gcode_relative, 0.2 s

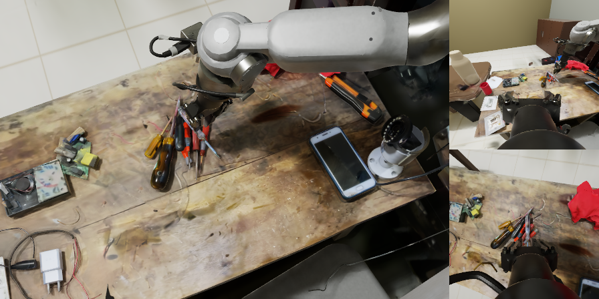R 526 -2 63, 10 16 -98, 11 -98 -15, 24. L 299 312 256, 77 -24 -59, -30 -95 -1, 88. Camera 129 172 941, 34 -20 -92, -50 -86 0

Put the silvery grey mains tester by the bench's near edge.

T1 G91 G1 X5.3 Y2.0 Z-15.4 A-0.2 B-0.1 C0.0 S23.4
